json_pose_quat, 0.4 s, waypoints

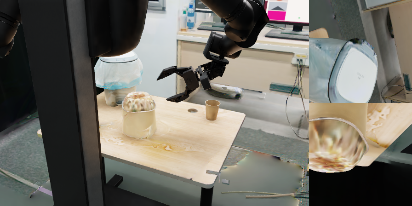R 280 -71 195, -34 84 -42, -16 39 91, 92. L 278 437 393, 76 -32 -56, -40 -92 -1, 92. Camera -789 -568 680, 82 40 -42, 44 -90 0
{"right": {"position": [0.280, -0.071, 0.195], "rotation": [0.103, 0.163, -0.827, -0.528], "gripper": 0.092}, "left": {"position": [0.278, 0.437, 0.393], "rotation": [0.089, 0.865, -0.183, 0.459], "gripper": 0.092}}

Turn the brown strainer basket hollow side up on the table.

{"right": {"rotation": [0.103, 0.163, -0.827, -0.527]}, "left": {"position": [0.315, 0.325, 0.297], "rotation": [0.121, 0.849, -0.329, 0.394]}}
